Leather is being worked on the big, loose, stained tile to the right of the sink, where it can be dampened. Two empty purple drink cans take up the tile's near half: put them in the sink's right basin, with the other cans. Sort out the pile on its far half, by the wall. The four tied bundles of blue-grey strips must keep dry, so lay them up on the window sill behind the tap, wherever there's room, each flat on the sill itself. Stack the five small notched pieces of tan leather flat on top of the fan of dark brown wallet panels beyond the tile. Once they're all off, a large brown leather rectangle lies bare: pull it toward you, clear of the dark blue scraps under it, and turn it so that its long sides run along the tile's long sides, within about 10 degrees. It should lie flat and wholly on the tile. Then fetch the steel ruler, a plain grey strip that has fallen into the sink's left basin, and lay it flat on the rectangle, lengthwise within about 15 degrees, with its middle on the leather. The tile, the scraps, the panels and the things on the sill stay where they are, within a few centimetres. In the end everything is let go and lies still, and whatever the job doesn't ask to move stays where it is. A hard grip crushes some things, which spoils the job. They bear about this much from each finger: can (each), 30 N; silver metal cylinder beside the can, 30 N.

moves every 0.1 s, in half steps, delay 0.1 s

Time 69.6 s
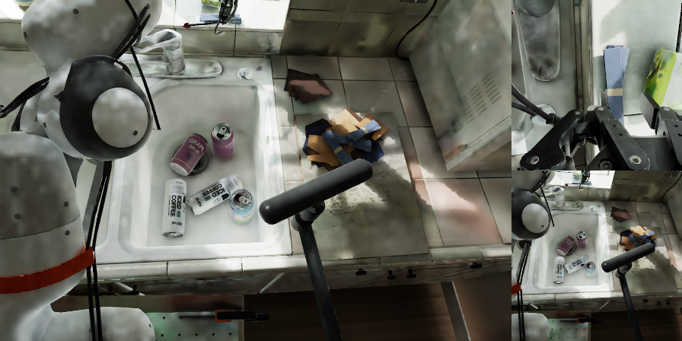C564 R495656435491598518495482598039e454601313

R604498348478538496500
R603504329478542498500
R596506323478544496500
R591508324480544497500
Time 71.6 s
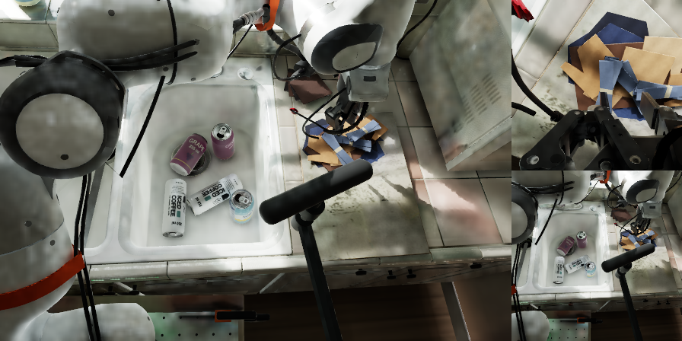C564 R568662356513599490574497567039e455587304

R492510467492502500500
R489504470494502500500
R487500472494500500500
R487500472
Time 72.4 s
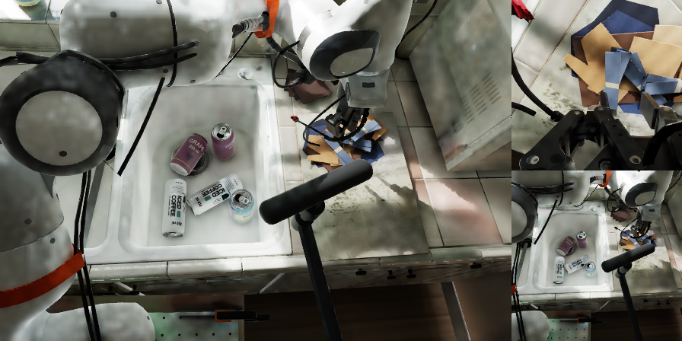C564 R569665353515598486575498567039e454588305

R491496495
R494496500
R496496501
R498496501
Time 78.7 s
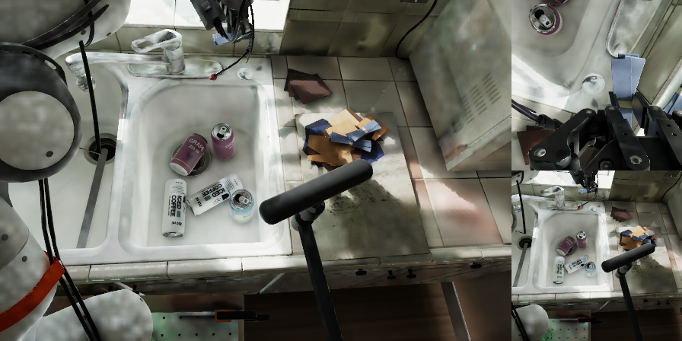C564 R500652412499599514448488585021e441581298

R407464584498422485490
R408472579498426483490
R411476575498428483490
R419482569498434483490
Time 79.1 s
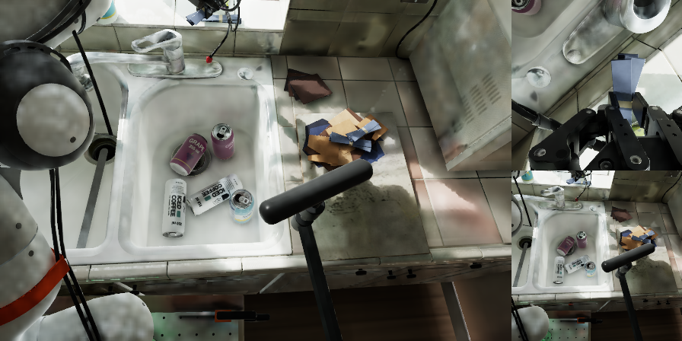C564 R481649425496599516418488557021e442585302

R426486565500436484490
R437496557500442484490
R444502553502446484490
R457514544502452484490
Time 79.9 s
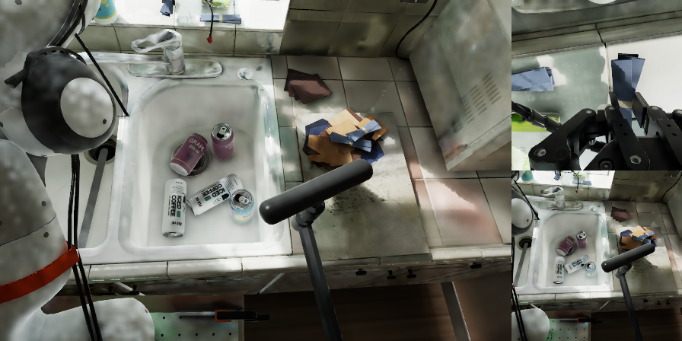C564 R460657440496599516400495504021e441599311

R509516506502484492490
R510506501502492494490
R508506500502496494490
R508506500
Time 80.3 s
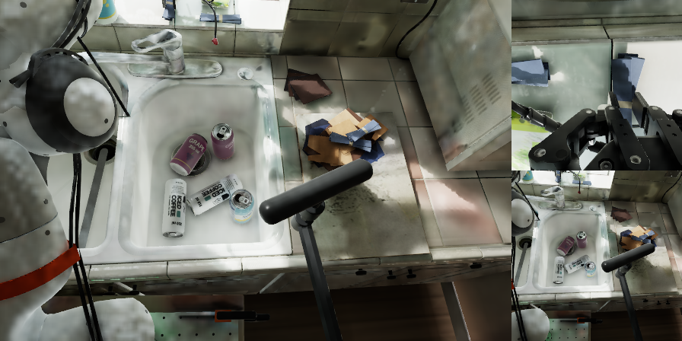C564 R460661441496599516400497495021e441600312

R506504500
R506502500
R506502500
R506502500
R506502500
R506500500
R506500500
R506500500502500494518
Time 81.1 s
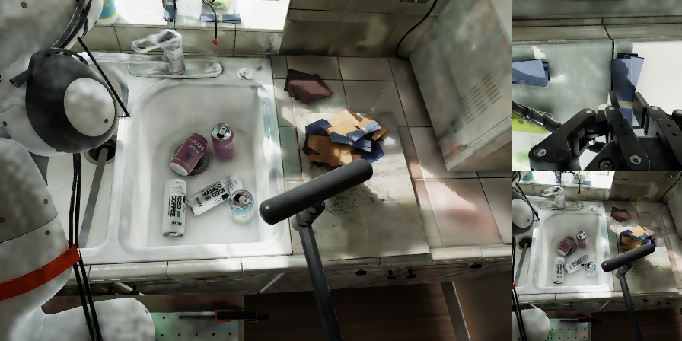C564 R460661441496599516400497495021e441600312

R506500500502500494518
R506488500502500494518
R507474498502500494511
R508448494
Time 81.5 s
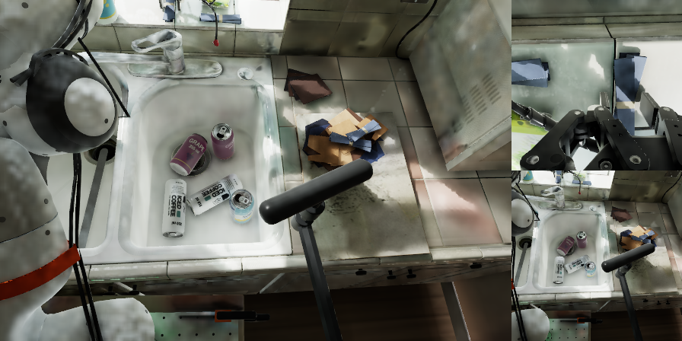C564 R460663441497599517400498495039e441600312

R510426492501502498500
R546426467498510499500
R585436438496520501500
R624452411493530502500
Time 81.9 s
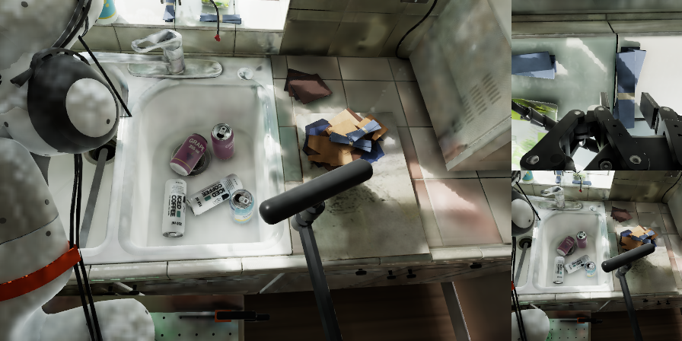C564 R463658441498598518400498495039e442599312

R640464389491534504500
R643472379492536506500
R637476376492538506500
R634480375494538507500
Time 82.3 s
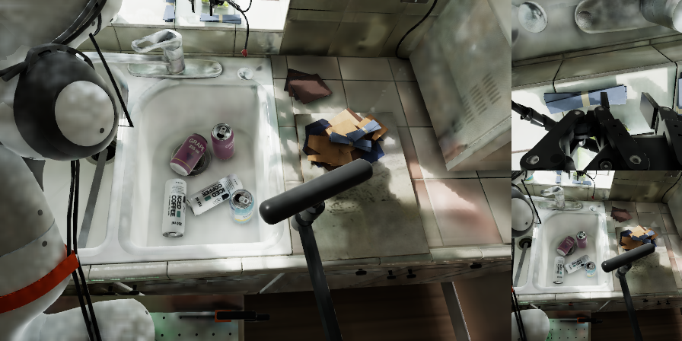C564 R485655429500599515401498511039e445591307

R633482379494538507500
R631484382495538505500
R633486385495538505500
R636490390495538505500
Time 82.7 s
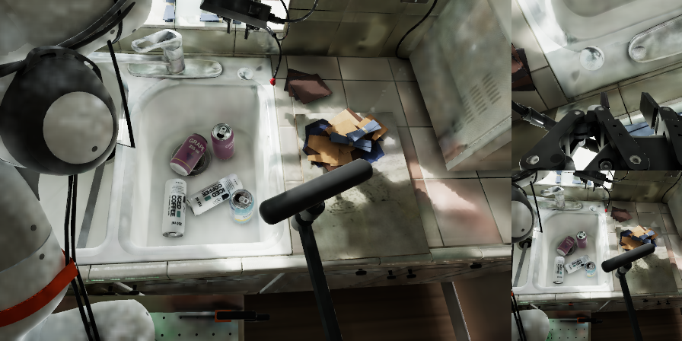C564 R508655413500599512404496528039e449584302

R637492394495540505500
R639498399495540503500
R638500403495540503500
R637502407495540503500
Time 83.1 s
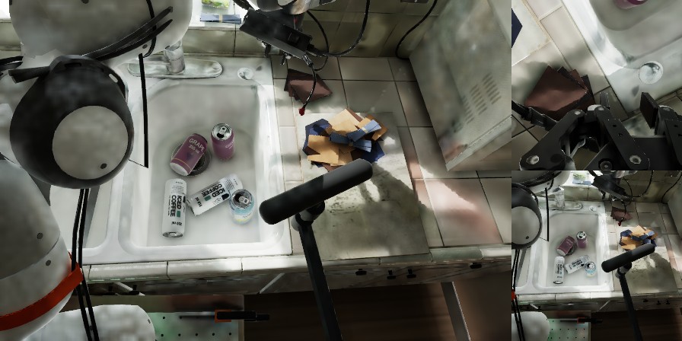C564 R531657398501600509411497545039e455582300

R638504411493540502500
R639504416493542502500
R640506420493542502500
R633500430495540503500
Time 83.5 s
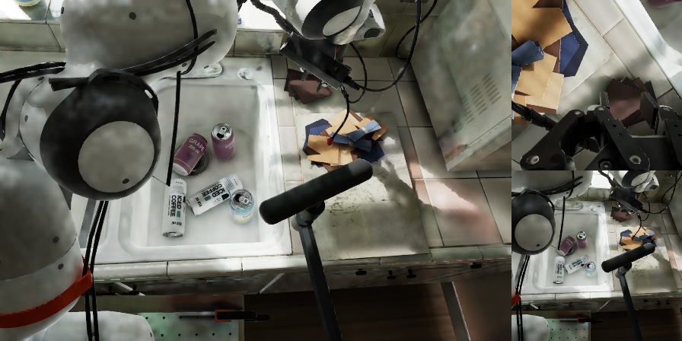C564 R553660383501600506420497560039e464583299

R626498439495536503500
R614494448496534501500
R603492456496530501500
R588492466496528501500
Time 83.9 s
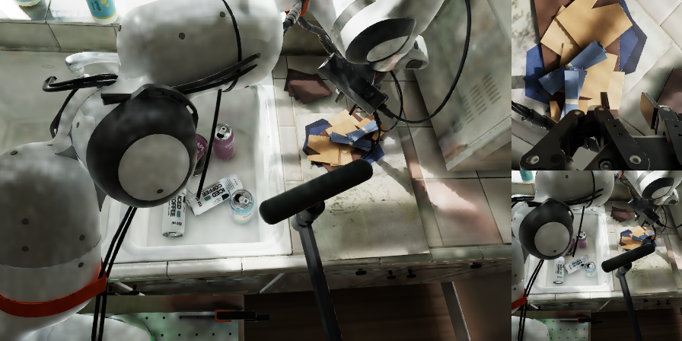C564 R573662371501600503431498573039e474588300

R576492473496524501500
R559492481498520501500
R547494488498518501500
R527498499499514502500
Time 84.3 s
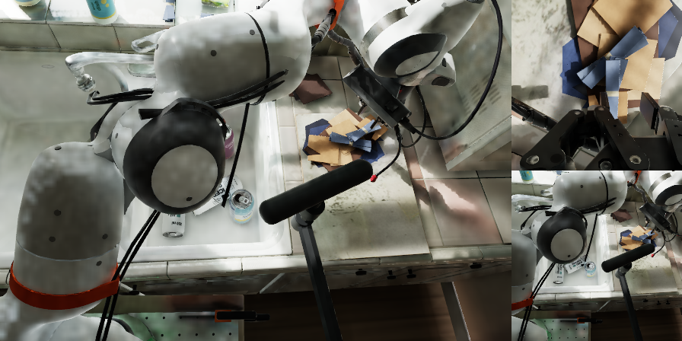C564 R585663364502600501439500579039e482594301

R511500507499510502500
R501496513502508501500
R496490514502506501500
R496484514502506501500
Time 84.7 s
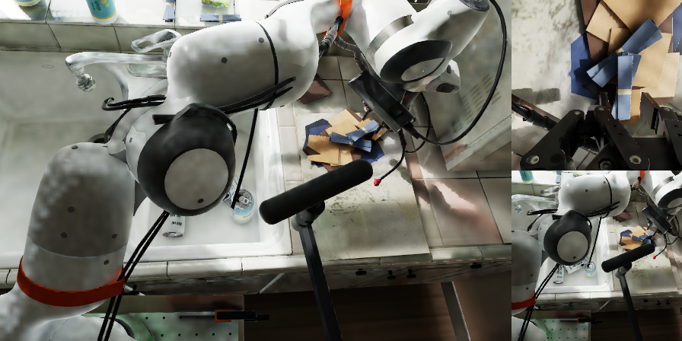C564 R588666363502600500441501581039e485596301

R497480512504506501500
R497480512504506501500
R497482512504506501500
R498484508
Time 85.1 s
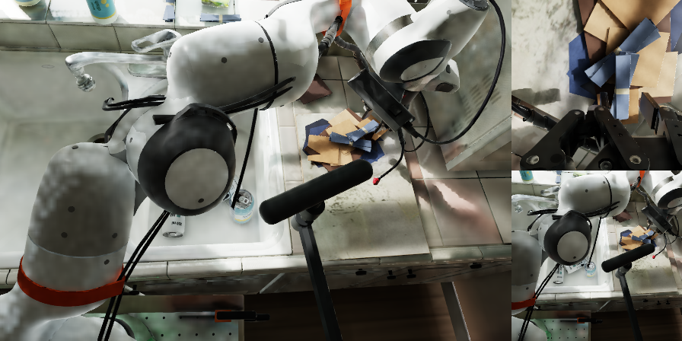C564 R588666364502600500441501581039e485597301

R497486503
R499492498
R499494496
R499498496
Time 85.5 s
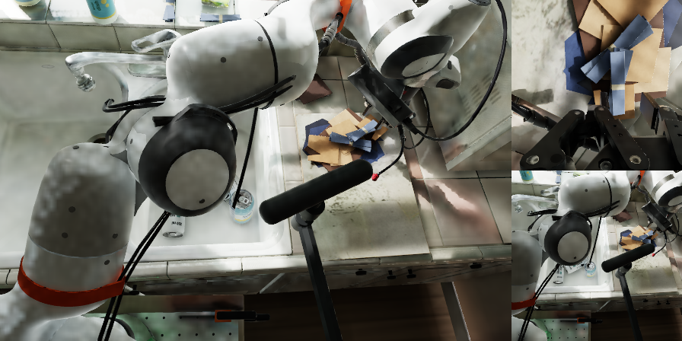C564 R588664365502600501443500582039e485597301

hold
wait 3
R495508503499500498500
R495516505497498495500
R495534505494498490500
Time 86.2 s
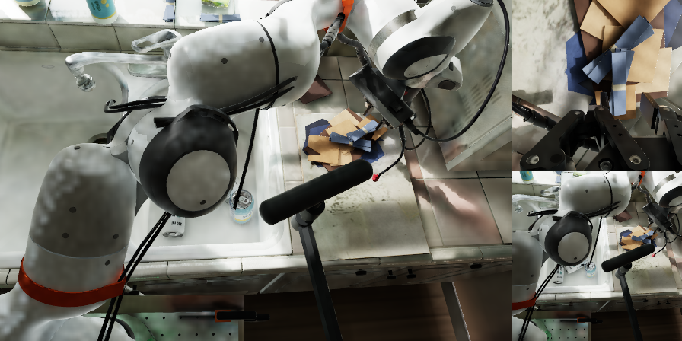C564 R588664365502600501443500582039e485597301

R495552505493498488500
R498562499493498488500
R502564492492500490500
R508554488492500492500
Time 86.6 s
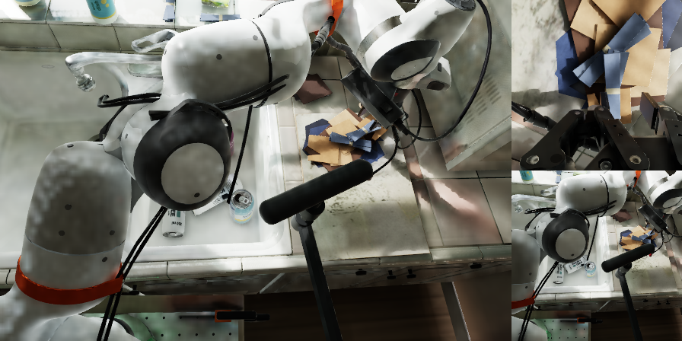C564 R586669367504600501442501582039e483597302

R511544484494500492500
R510532486496500493500
R507524489495498495500
R504518493497498495500
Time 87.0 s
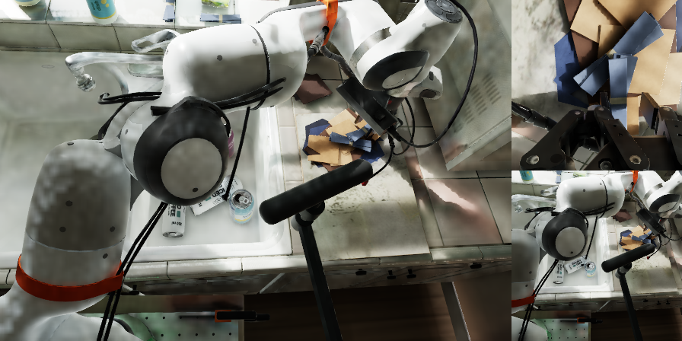C564 R587675366505600499443503582039e482598304

R504514495497498495500
R503512497497498495500
R503512497497498495500
R503512497497498495500
R503512497497498495500
R504510495497498495500
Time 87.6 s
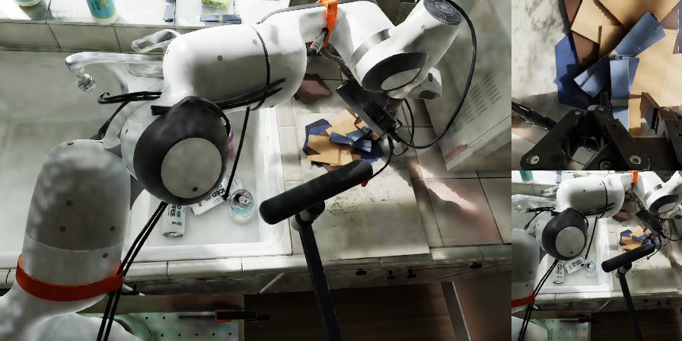C564 R587676366505600499443504582039e482599304

R504508495
R504502493
R504498493
R504496493
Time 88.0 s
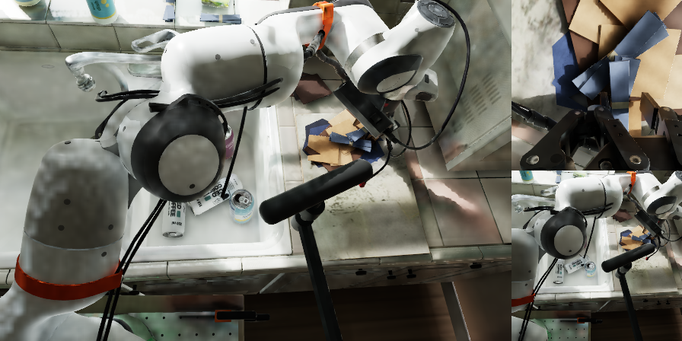C564 R587677366507600499443505582039e481599305

R504496495
hold
hold
hold
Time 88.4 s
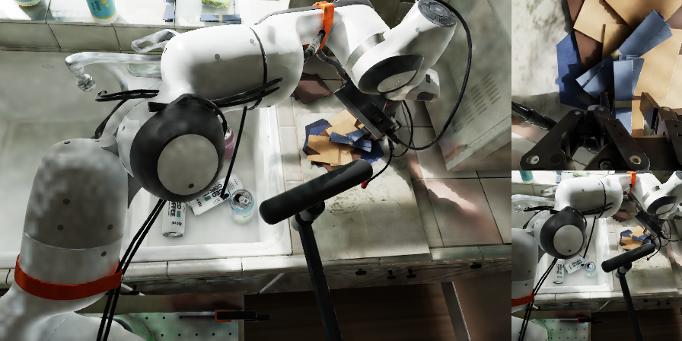C564 R588677365507600498443505582039e481599305

hold
hold
hold
R498500501500500500460
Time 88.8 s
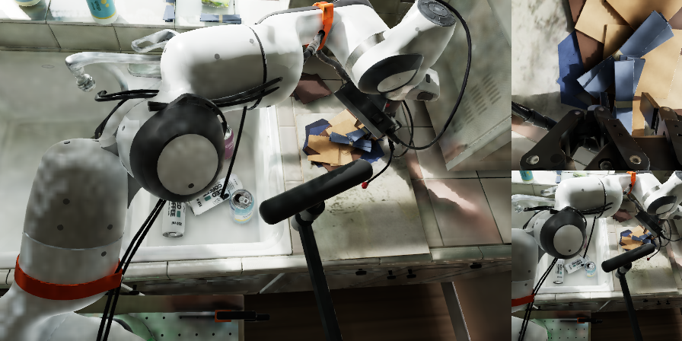C564 R588677365507600498443506582039e481599305

R498500501500500500460
R498500501500500500461
R498500499500500500478
R500490500502500501480
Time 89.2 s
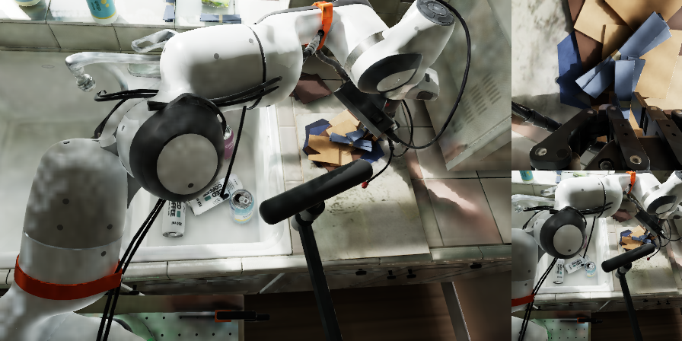C564 R588677365508600498442506582019e481599305

R500480500502500501481
R491462504501498502481
R483444510501496502490
R445440528501488502490
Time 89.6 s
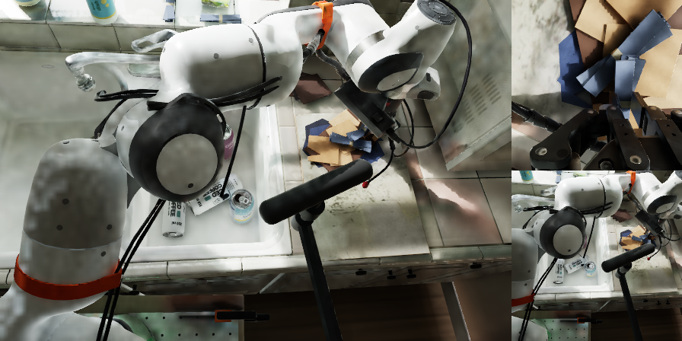C564 R588676365508600498442506581019e480598304

R413440545503480503490
R373450563505472505490
R344458570504468507490
R332462570504466507490
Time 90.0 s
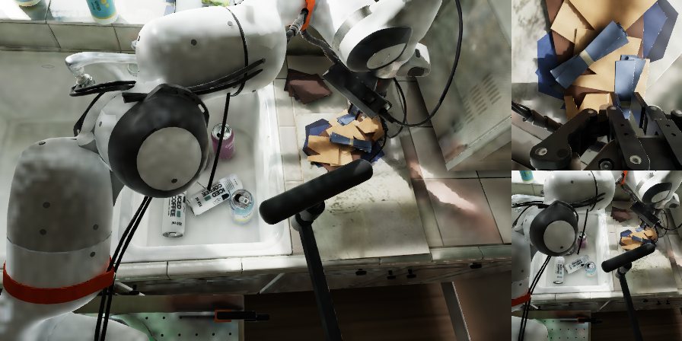C564 R577668374508600499434506575019e474594304

R329462572507464506490
R335458573509464506490
R341454575509462506490
R347448576509462506490
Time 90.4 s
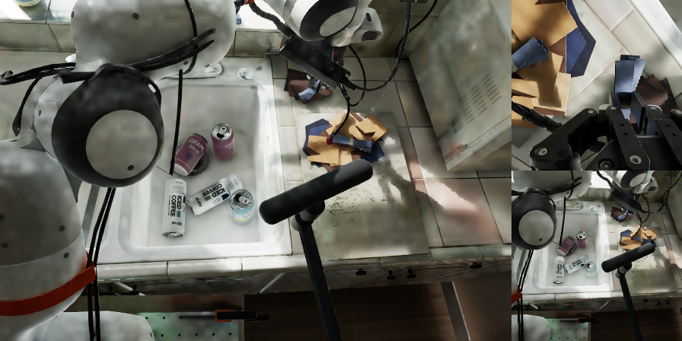C564 R551663387506600502421504561019e462587303

R352444580509462505490
R351444584509464505490
R350442586509464505490
R353444591507464504490
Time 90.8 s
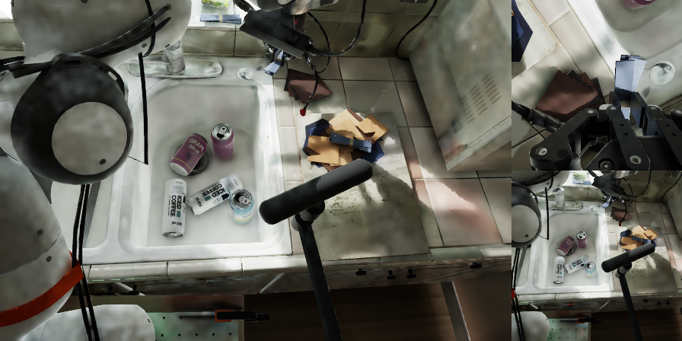C564 R528657400504600506411501545019e453583301

R359446592508462502490
R368454590506464502490
R376462589506466502490
R387474587504470499490
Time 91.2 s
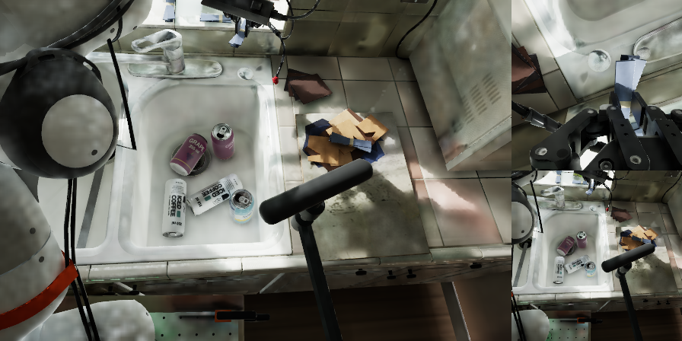C564 R505651414501599511404498528019e448583301

R397484588505470497490
R408498587503472497490
R413508584503474497490
R422514580502476499490
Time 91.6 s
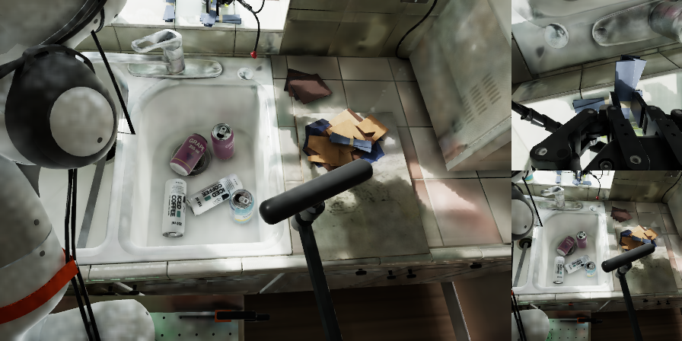C564 R487648426500599514401499513019e446587304

R430518576504478501490
R442524569503480503490
R448530562505482504490
R459536551505484505490
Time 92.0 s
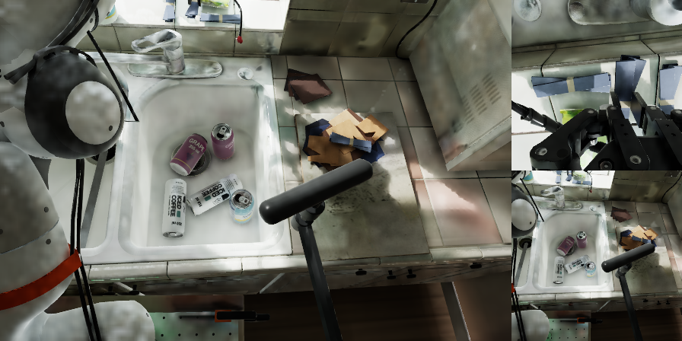C564 R476652435502599514400502502019e445595309

R468540543504486507490
R478538534506490508490
R488534528506494508490
R494524521506496508490
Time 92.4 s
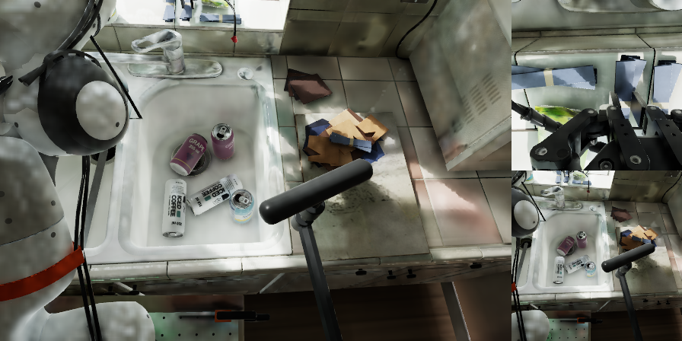C564 R472658439503599514400503496019e445600312

R494518515506498510490
R492510512505498512490
R492508512505498512490
R492508512505500512490
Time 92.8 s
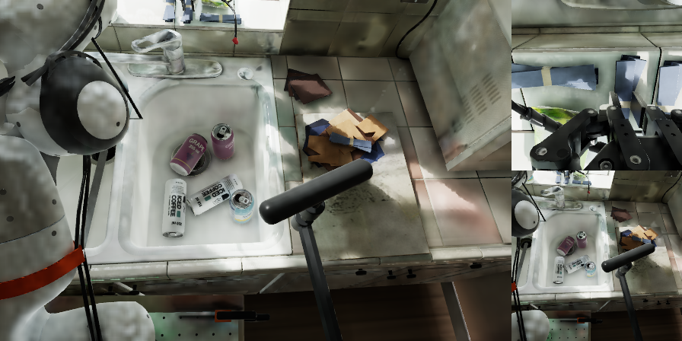C564 R472660439503599514400504495018e444601313

R492508512505500512490
R492508512505500512490
R492508512505500512490
R492508512505500512490
R492508512505500512490
R492508512505500512521
R492508512505500512521
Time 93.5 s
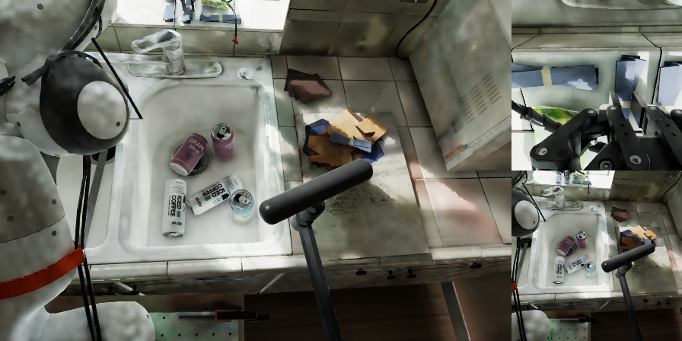C564 R472660439503599514400504495018e444601313

R492496512505500512521
R492482512506500510513
R498458508504502507500
R498436508504502507500
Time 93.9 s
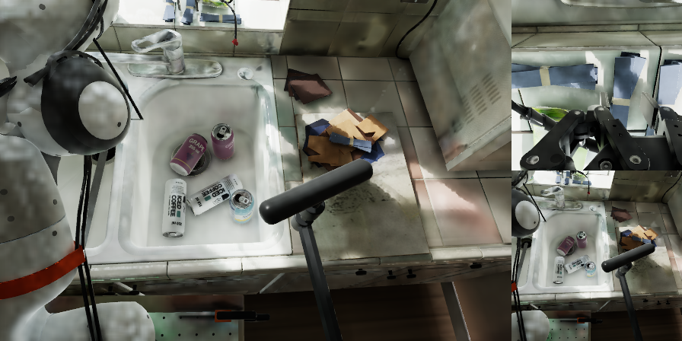C564 R472660440502599515400502495039e445601313

R526438480500518508500
R554448453497534510500
R592468419495552509500
R612486394493562511500
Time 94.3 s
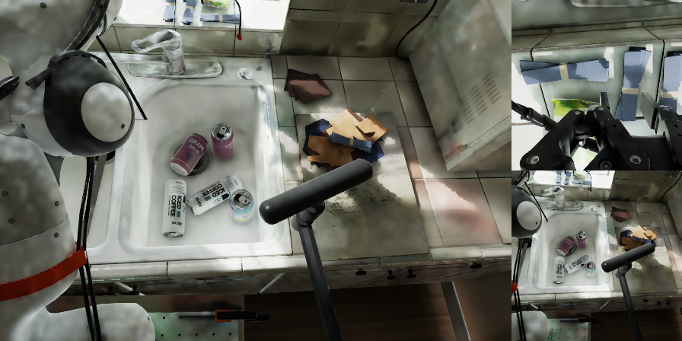C564 R478654438503599516400502503039e447598312

R620500377494570509500
R618508370494572509500
R614512369496574507500
R614512369495574505500
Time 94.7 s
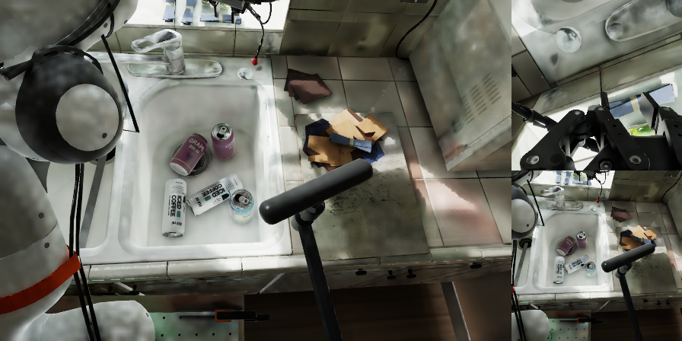C564 R499653423505599512407500536039e447590306

R616510372496574501500
R617508374498572501500
R618506379498572499500
R618506379501572498500
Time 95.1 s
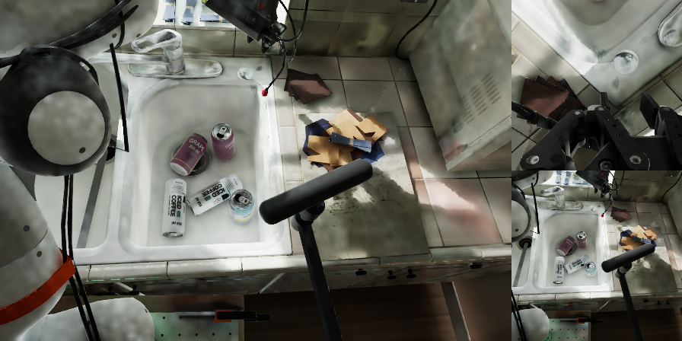C564 R520656406508599508426501567039e448584301

R619504381501572496500
R619504383501572496500
R616504386501572496500
R617504389504572495500
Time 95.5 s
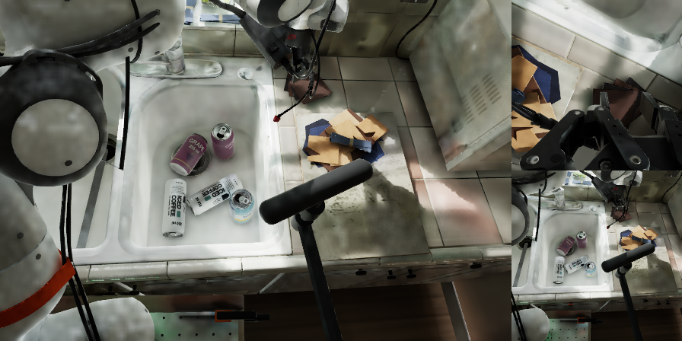C564 R540659388512599503455503589039e450581299

R615502399504568495500
R613504406504564493500
R603504418504558493500
R596506429504554493500
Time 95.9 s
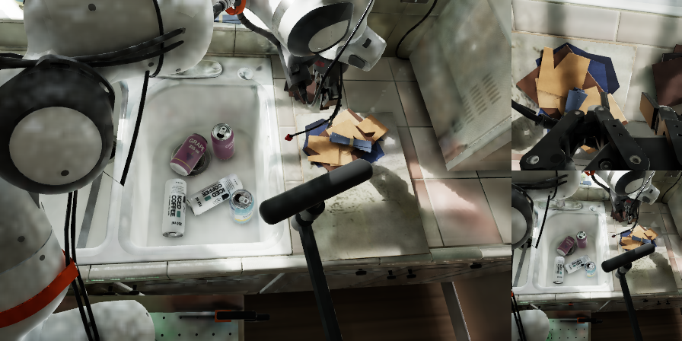C564 R558660371515599500486502599039e453581298

R584508442504546493500
R575508454504542493500
R563510467504536493500
R552512477504530493500
